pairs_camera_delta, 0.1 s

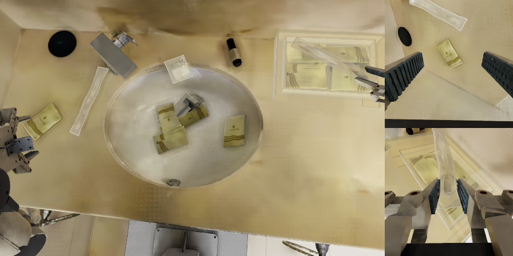R 407 -121 665, -42 -43 80, 64 -76 -8, 25. L -372 16 654, -6 -20 98, 11 97 21, 76. Camera 743, -9 -23 -97

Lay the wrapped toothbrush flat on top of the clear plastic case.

R: position x=+6 y=+3 z=+12 rotation rx=-0.1 ry=+0.0 rz=+0.1 grip=-13 | L: position x=+0 y=+0 z=+0
